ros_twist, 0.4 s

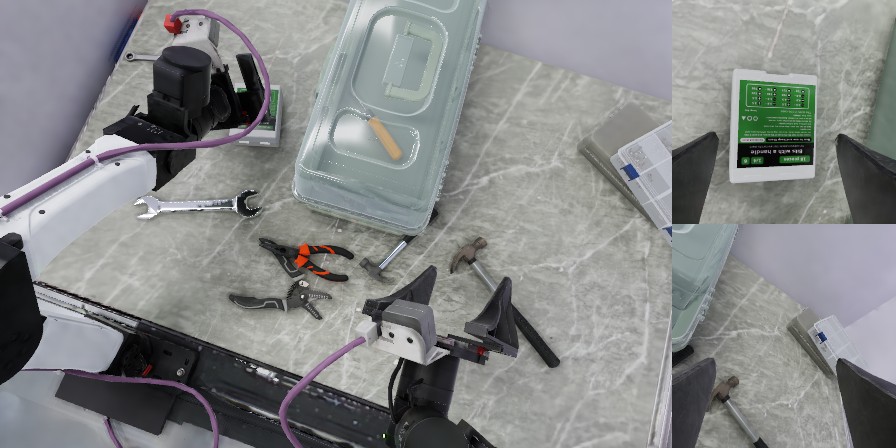R 254 -119 245, 100 5 -1, 4 -77 64, 89. L 448 276 98, 79 6 -62, 29 -91 28, 88. Camera 160 16 763, 20 6 -98, 33 -95 1

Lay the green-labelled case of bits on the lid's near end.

right_twist: {linear: {x: 0.000, y: 0.000, z: 0.000}, angular: {x: 0.00, y: 0.00, z: 0.00}}
right_gripper: {position: 0.089}
left_twist: {linear: {x: 0.022, y: 0.000, z: -0.081}, angular: {x: 0.00, y: 0.00, z: -0.03}}
left_gripper: {position: 0.089}
